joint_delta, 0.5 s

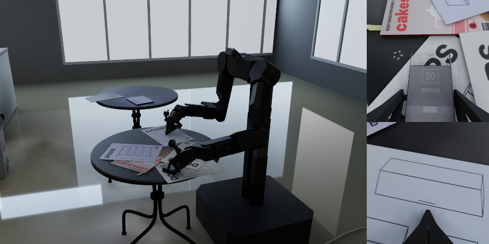R joints -3 13 8 -102 -17 14 59, 425 -158 15, 63 29 -72, 43 -90 0, 0. L joints 33 -33 -14 56 31 -57 -41, 538 297 25, 46 -54 -71, -76 -65 0, 61. Camera 983 1690 791, -32 -88 -34, -94 34 0

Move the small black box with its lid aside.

R524512494482492498506500 L500500500500500498500483
